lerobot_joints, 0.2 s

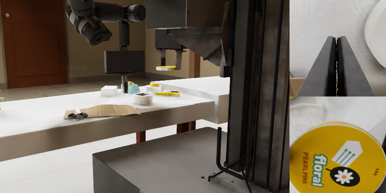R joints 154 -97 35 87 57 -122 -20, 355 -171 150, 1 0 -100, -100 -10 -1, 85. L joints -140 -115 164 -54 -42 91 -56, 396 33 60, 0 -1 -100, -27 -96 1, 0. Camera -644 644 265, 81 -55 -19, -56 -83 0
{"right_j1.pos": 154.4, "right_j2.pos": -96.5, "right_j3.pos": 35.1, "right_j4.pos": 86.8, "right_j5.pos": 56.8, "right_j6.pos": -122.0, "right_j7.pos": -20.1, "right_grip.pos": 99, "left_j1.pos": -139.6, "left_j2.pos": -114.6, "left_j3.pos": 164.0, "left_j4.pos": -53.7, "left_j5.pos": -41.5, "left_j6.pos": 91.3, "left_j7.pos": -55.8, "left_grip.pos": 0}

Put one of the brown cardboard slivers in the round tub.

{"right_j1.pos": 154.4, "right_j2.pos": -96.8, "right_j3.pos": 34.8, "right_j4.pos": 86.3, "right_j5.pos": 56.7, "right_j6.pos": -121.8, "right_j7.pos": -20.1, "right_grip.pos": 86, "left_j1.pos": -141.3, "left_j2.pos": -114.9, "left_j3.pos": 165.6, "left_j4.pos": -53.4, "left_j5.pos": -43.4, "left_j6.pos": 90.7, "left_j7.pos": -56.9, "left_grip.pos": 0}
